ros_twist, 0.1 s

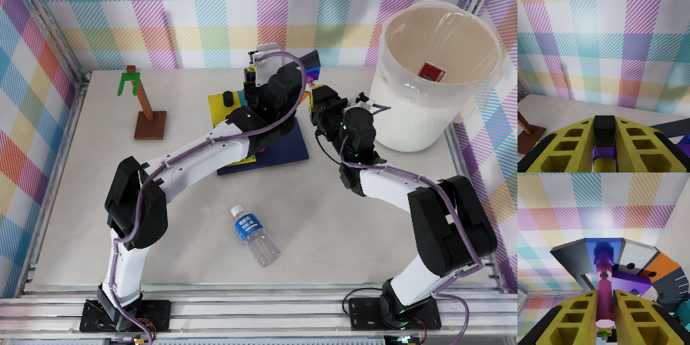R 455 -134 249, 93 37 0, -1 1 -100, 13. L 471 -4 309, 96 22 -18, 22 -98 -1, 18. Camera -166 -6 948, 50 1 -87, -1 -100 -1

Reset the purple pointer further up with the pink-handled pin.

right_twist: {linear: {x: 0.015, y: 0.001, z: -0.001}, angular: {x: 0.00, y: 0.00, z: 0.00}}
right_gripper: {position: 0.000}
left_twist: {linear: {x: 0.000, y: 0.000, z: 0.000}, angular: {x: 0.00, y: 0.00, z: 0.00}}
left_gripper: {position: 0.000}
